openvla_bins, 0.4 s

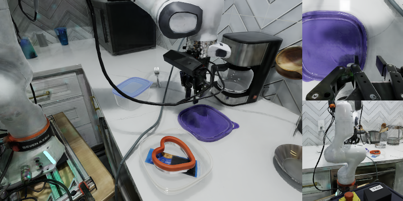R 152 -9 607, 1 82 57, -50 -49 71, 37. Camera 398, -2 -82 -57

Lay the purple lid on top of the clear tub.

128 128 128 128 128 128 110
